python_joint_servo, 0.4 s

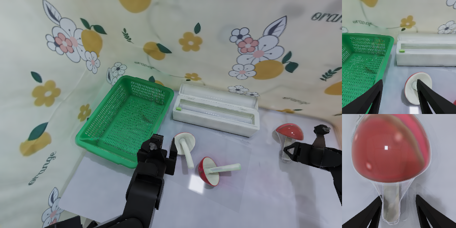R joints 18 28 -18 -91 -41 4 57, 389 -439 30, 44 6 -89, -22 -96 -18, 51. L joints -4 -23 -68 117 -2 56 -30, 388 48 167, 90 -22 -37, -24 -97 0, 51. Torso joints 37. Base. Camera 220 24 610, 51 1 -86, 0 -100 -1
right.servo_j([0.322, 0.484, -0.315, -1.588, -0.719, 0.069, 0.998])
right.gripper.move(0.051)
left.servo_j([-0.067, -0.404, -1.181, 2.049, -0.030, 0.975, -0.516])
left.gripper.move(0.051)
torso.move(0.037)
base.move(0.000, 0.000, 0.000)

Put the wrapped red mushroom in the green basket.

right.servo_j([0.310, 0.480, -0.306, -1.566, -0.716, 0.071, 0.996])
right.gripper.move(0.000)
left.gripper.move(0.052)
base.move(0.000, 0.000, 0.001)
